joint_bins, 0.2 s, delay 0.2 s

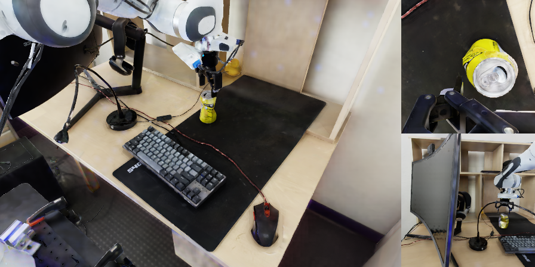R joints 1 48 -4 -72 4 121 23, 757 -18 135, 2 1 -100, 46 89 1, 86. Camera 86 -467 633, 61 44 -66, 58 -82 -1

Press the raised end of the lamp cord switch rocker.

129 119 132 113 124 134 99 74
